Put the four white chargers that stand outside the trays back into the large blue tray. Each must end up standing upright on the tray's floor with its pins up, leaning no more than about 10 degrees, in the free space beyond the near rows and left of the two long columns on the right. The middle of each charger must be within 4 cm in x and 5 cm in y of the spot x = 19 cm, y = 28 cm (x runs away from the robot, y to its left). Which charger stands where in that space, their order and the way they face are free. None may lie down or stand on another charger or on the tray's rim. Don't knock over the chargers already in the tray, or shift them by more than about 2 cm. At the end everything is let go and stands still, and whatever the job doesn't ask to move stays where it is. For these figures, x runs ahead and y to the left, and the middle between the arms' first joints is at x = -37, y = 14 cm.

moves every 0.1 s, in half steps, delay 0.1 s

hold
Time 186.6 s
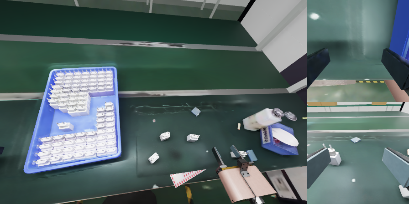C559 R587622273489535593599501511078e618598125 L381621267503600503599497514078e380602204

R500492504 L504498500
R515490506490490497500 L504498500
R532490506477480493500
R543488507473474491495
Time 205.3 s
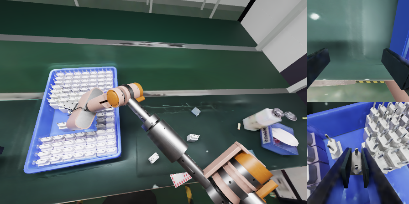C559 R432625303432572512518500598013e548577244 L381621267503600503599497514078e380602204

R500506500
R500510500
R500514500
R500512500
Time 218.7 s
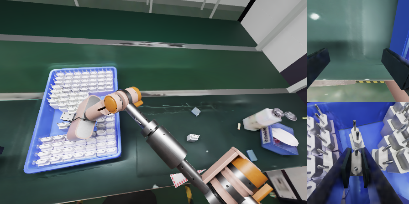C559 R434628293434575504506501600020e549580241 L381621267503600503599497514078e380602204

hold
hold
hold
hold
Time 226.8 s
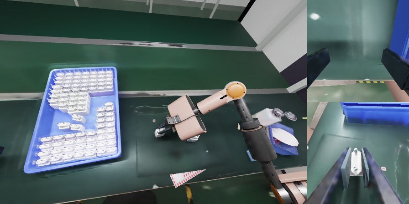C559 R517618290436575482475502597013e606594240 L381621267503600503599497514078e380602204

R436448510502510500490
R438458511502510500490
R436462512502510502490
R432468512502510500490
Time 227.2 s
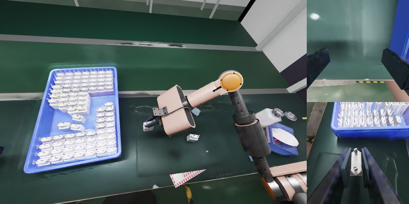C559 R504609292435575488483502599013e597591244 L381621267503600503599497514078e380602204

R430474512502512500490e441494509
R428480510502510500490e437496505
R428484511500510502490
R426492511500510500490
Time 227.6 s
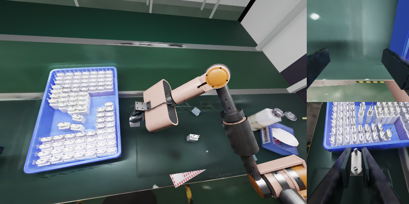C559 R490605295434575494491501600013e586589246 L381621267503600503599497514078e380602204

R426498511500510500490
R426500509500510500490
R426500511500510500490
R426498511500508500490
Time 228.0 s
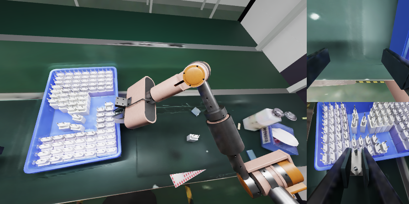C559 R475605298434575499500501600013e576587247 L381621267503600503599497514078e380602204

R432498510500508500490
R457498505e462492495
R465500504502504500490
R463498506500506500490
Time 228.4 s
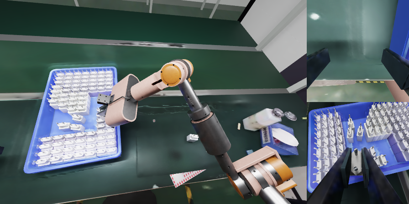C559 R465605299434575503504500600013e568584247 L381621267503600503599497514078e380602204

R465500506
R471498505500504500490
R479500504
R484500502
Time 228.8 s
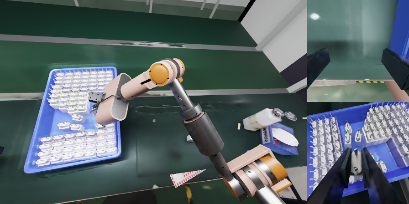C559 R459604300434575504507501600013e564583247 L381621267503600503599497514078e380602204

R486500502500502500490
R486500502
R488500503
R488498503500502500490
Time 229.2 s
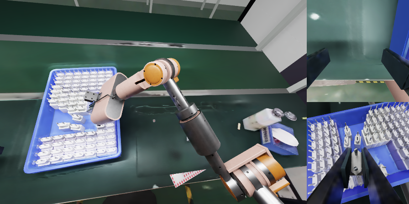C559 R457605301434575505508501600013e562582247 L381621267503600503599497514078e380602204

R490498503
R494500499
hold
hold
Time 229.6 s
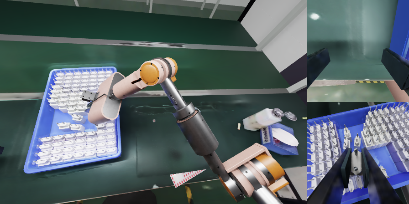C559 R455604301434575505509501600013e559580247 L381621267503600503599497514078e380602204

hold
R473500509
R447502518
R442514517502500500490
R446524516
R469548508
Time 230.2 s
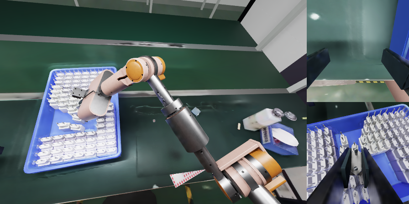C559 R445607305434575506509500600013e554577247 L381621267503600503599497514078e380602204

R488562503
R498558498
R500548498
R500540500
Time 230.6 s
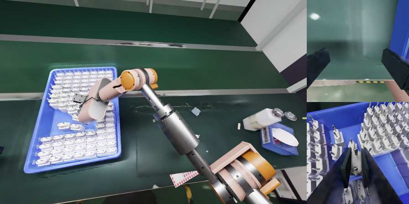C559 R444618305434575507509499600013e551577245 L381621267503600503599497514078e380602204

R500536498
R500528498
R500522498
R500518500
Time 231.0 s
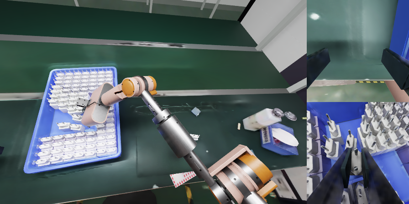C559 R444624305434575507509499600013e551579244 L381621267503600503599497514078e380602204

R500516500
R500508500
R500508498
R500510498
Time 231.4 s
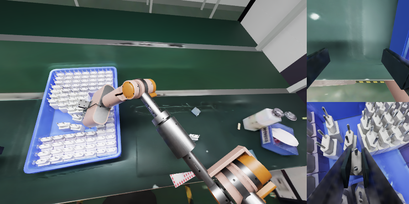C559 R444626305434575507509500600013e551580243 L381621267503600503599497514078e380602204

R498514498
R500512500e507500505
R500506500500500500514e509500507
R500502500500500500509
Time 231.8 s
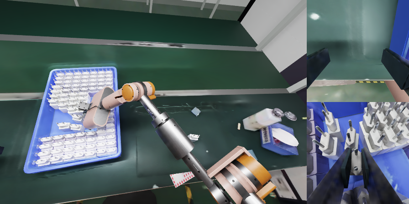C559 R443628305434575506509500600020e551580243 L381621267503600503599497514078e380602204

hold
hold
hold
hold
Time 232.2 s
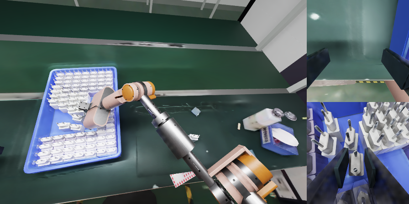C559 R443628305434575506509500600022e552579244 L381621267503600503599497514078e380602204

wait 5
R500466500
R500434500
R518426498
R539436495
R561466495
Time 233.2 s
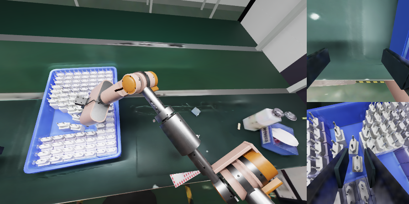C559 R447615304434575506509500600022e556580246 L381621267503600503599497514078e380602204

R569492494
R573508493
R574506491500500500509
R576506491500500500509
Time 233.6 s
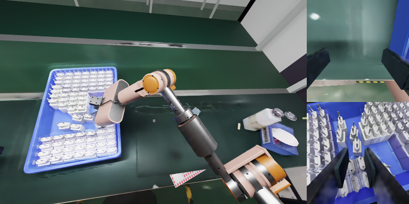C559 R461615302434575506509500600028e567586245 L381621267503600503599497514078e380602204

R574506491
R574506491500502500511
R574506491500502500511
R574506491
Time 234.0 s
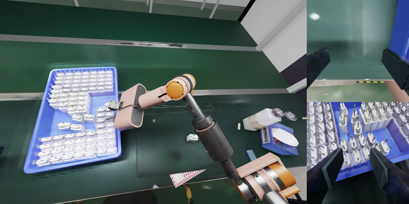C559 R476616300434575507510500600042e579592243 L381621267503600503599497514078e380602204

R574506491500500500510
R576506491500500500510
R574506491
R574506491500500500506
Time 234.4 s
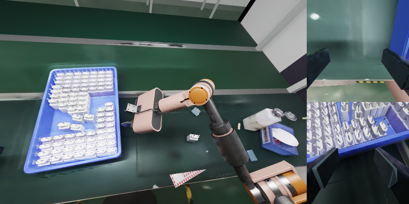C559 R490617298434575507510500599052e590596239 L381621267503600503599497514078e380602204

R574506491500500500506
R574508491
R574508491
R576506491
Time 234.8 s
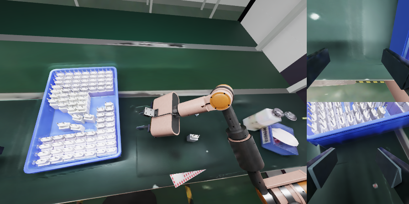C559 R505618296434575506510500600057e601598235 L381621267503600503599497514078e380602204

R576506491
R576506491e544512471
R574508491e542510471
R574506491
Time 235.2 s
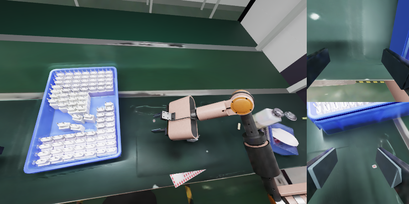C559 R520619294434575506510500600057e611600230 L381621267503600503599497514078e380602204

R574506491
R574506491
R574508491
R574508491
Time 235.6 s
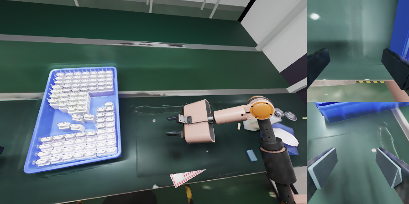C559 R534620292434575506510500600057e621601224 L381621267503600503599497514078e380602204

R574506491
R574506489
R576506489
R576508491
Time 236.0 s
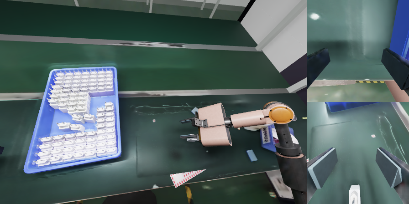C559 R549621290434575506510500600057e630600219 L381621267503600503599497514078e380602204

R567506492
R543504493
R537504494
R537504494
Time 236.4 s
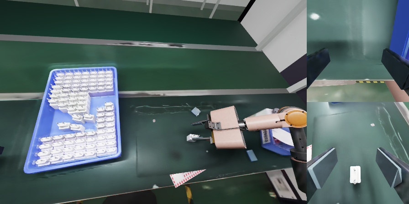C559 R559622289434575506509500600057e636598214 L381621267503600503599497514078e380602204

R535504496
R527502495
R523502497
R518502498
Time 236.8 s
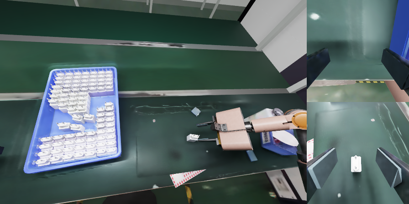C559 R565622288434575506510500600057e639597212 L381621267503600503599497514078e380602204

R514502498
R512502497
R514502498
R514502498
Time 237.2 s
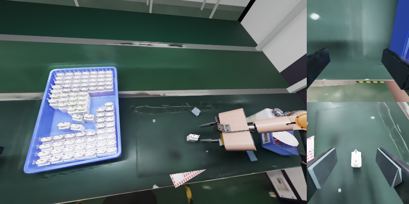C559 R568623288434575506510500600057e641597211 L381621267503600503599497514078e380602204

R510500499
R506500499
hold
hold
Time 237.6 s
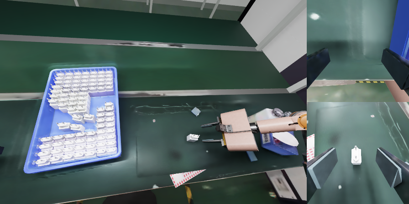C559 R569623287434575506510500600057e642597210 L381621267503600503599497514078e380602204

hold
hold
R488518501500500500476
R480532502500498500476
R478534499498498500491
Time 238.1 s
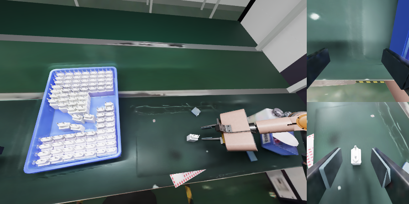C559 R568625288434575506509500600036e641597210 L381621267503600503599497514078e380602204

R482528500
R486522500
R490518499
R492512499
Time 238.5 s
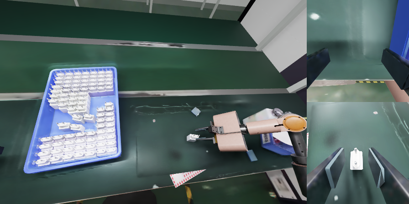C559 R565630288434575505509501600034e639599210 L381621267503600503599497514078e380602204

R494510499
R494510501
R496512500
R496512500
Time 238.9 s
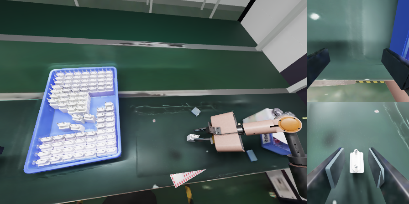C559 R564632288434575505509501600034e638600209 L381621267503600503599497514078e380602204

R494512499
R496508500500498500466
R498502500500498500466
R500500500500500500485
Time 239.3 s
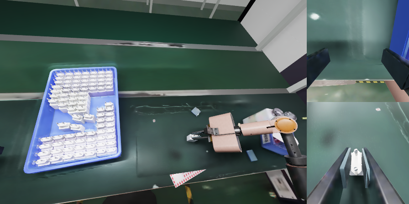C559 R563634288434575505508501600013e637600209 L381621267503600503599497514078e380602204

R500500500500500500487
R500500500500500500487
R500500500500500500487
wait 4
R490470501
R480438502
R451424506
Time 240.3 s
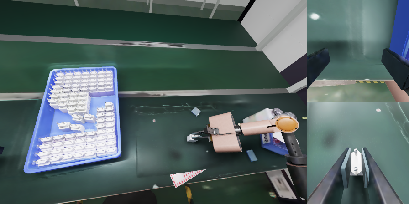C559 R561629287434575504509502600013e636600212 L381621267503600503599497514078e380602204

R429424508502496500490
R416426508
R415428506
R421442505504496500490
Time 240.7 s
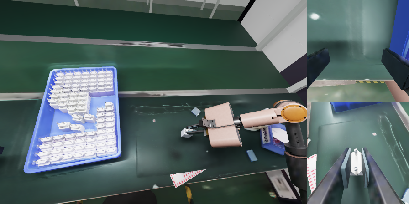C559 R546613289434575504508502600013e629598222 L381621267503600503599497514078e380602204

R431456506
R433468506
R431470506
R427478503500496500490
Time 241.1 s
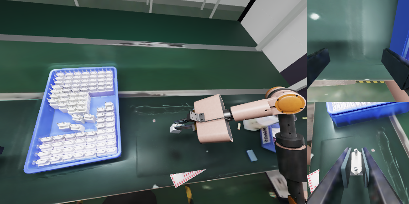C559 R532606290434575504507501600013e619597231 L381621267503600503599497514078e380602204

R427484503
R425492503
R425496505
R425496505500496500490
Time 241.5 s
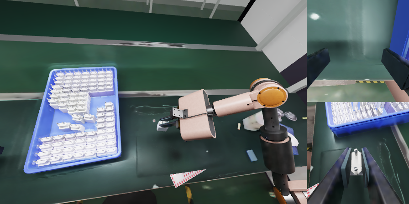C559 R517604291434575503505501600013e609595237 L381621267503600503599497514078e380602204

R427498505
R425498503
R425500503
R425500503
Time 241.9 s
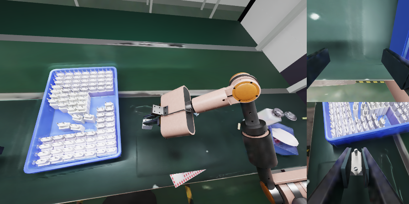C559 R502604292434575502504501600013e598594241 L381621267503600503599497514078e380602204

R425498505500498500490
R425498505
R425500505e433492506
R425500503500498500490e433490504
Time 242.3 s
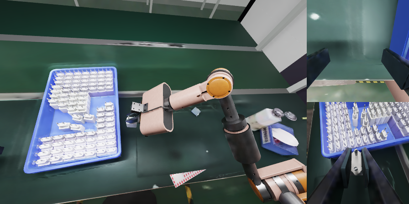C559 R488605293434575502503501600013e587591244 L381621267503600503599497514078e380602204

R425498501
R427498503500498500490
R425498505
R431498504502498500490
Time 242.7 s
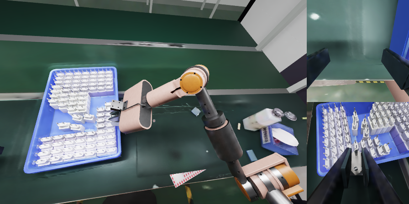C559 R473604295434575501503501600013e576589245 L381621267503600503599497514078e380602204

R456498501
R464500502
R464500502
R466500500
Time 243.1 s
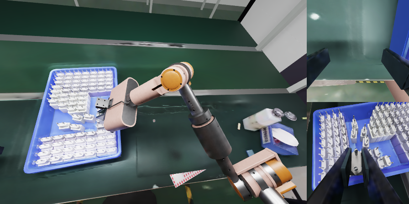C559 R464604295434575501502500600013e569586246 L381621267503600503599497514078e380602204

R472500501500498500490
R478500501
R482500502
R486500502
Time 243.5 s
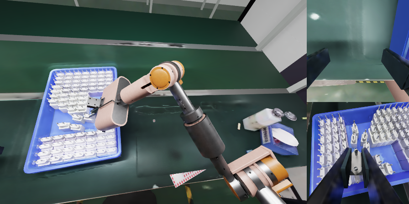C559 R459604295434575501501500600013e565584246 L381621267503600503599497514078e380602204

R488500501
R488500501
R486500500
R488498501
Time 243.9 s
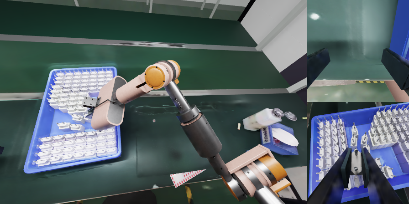C559 R457604296434575501501500600013e563583247 L381621267503600503599497514078e380602204

R494498501
hold
hold
hold
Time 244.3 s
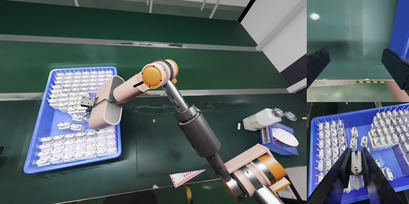C559 R456604296434575501501500600013e561582247 L381621267503600503599497514078e380602204

R480502498
R462504495498498500490
R448516494
R446528494
R466550494
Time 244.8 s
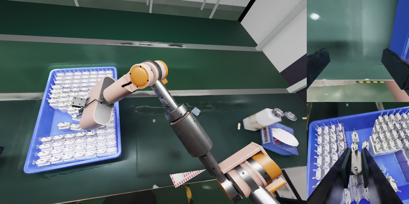C559 R447607295434575500500501600013e557580246 L381621267503600503599497514078e380602204

R488564497
R500558498
R500548498
R500540498
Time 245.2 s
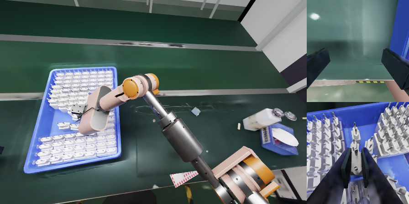C559 R445617295433575500500500600013e555582243 L381621267503600503599497514078e380602204

R500536498
R500530498
R500524500e508502503
R502518500e509500505
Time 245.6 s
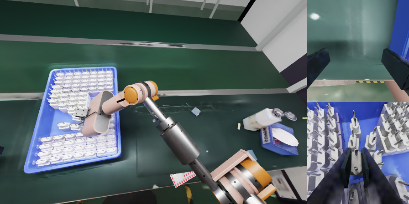C559 R445624294434575499500501600013e555584242 L381621267503600503599497514078e380602204

R502516500
R502510500
R500508500
R500510500
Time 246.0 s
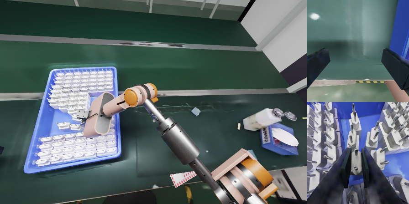C559 R445626295434575500500500600013e556584242 L381621267503600503599497514078e380602204

R500514500
R500512500
R500506500500500500514
R500502498500500500509
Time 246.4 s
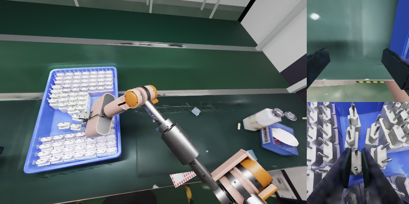C559 R446628295434575500500500600020e556585242 L381621267503600503599497514078e380602204

hold
hold
hold
hold
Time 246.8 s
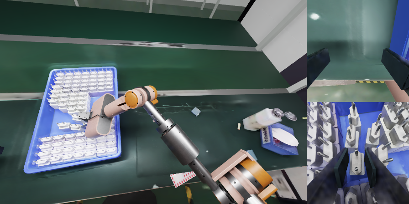C559 R446628295434575500500500600023e557584242 L381621267503600503599497514078e380602204

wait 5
R500454500
R502408500
R518402502502498500537
R536420504502498500537
R562432503502500500519
